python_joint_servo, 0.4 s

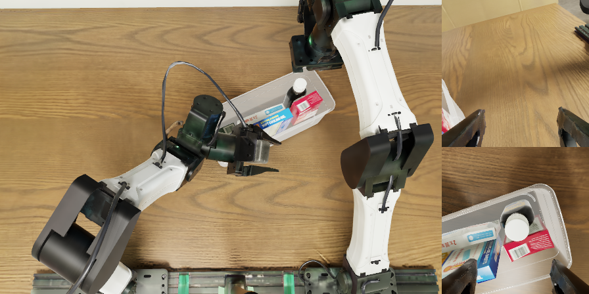R joints 12 130 138 -90 0 5, 451 -159 193, 13 3 -99, 10 -99 -1, 51. L joints -33 98 47 19 59 39, 258 -80 157, -8 -96 -28, -97 13 -18, 51. Camera 25 34 900, 32 0 -95, -1 -100 0
right.servo_j([0.210, 2.263, 2.406, -1.565, -0.001, 0.084])
right.gripper.move(0.051)
left.servo_j([-0.571, 1.707, 0.820, 0.339, 1.029, 0.683])
left.gripper.move(0.051)

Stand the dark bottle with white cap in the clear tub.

right.servo_j([0.208, 2.288, 2.431, -1.577, -0.005, 0.082])
right.gripper.move(0.052)
